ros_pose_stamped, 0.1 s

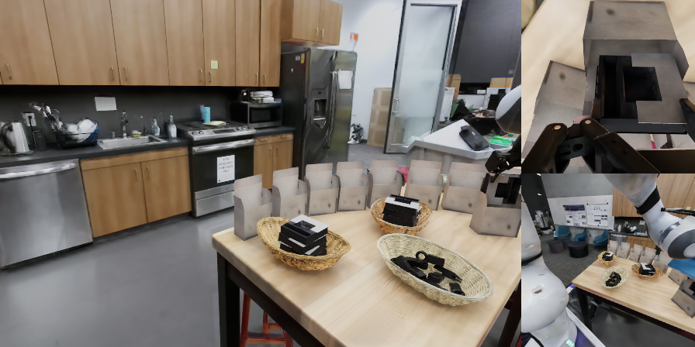R 419 -458 165, 37 -30 -88, 60 80 -3, 72. Camera 77 516 423, 84 -45 -31, -47 -88 1
pose: {position: {x: 0.4193, y: -0.4582, z: 0.1651}, orientation: {x: 0.304, y: 0.920, z: -0.090, w: 0.229}}
gripper: {position: 0.0723}

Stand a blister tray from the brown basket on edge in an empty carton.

pose: {position: {x: 0.4158, y: -0.4583, z: 0.1392}, orientation: {x: 0.302, y: 0.921, z: -0.088, w: 0.231}}
gripper: {position: 0.0616}
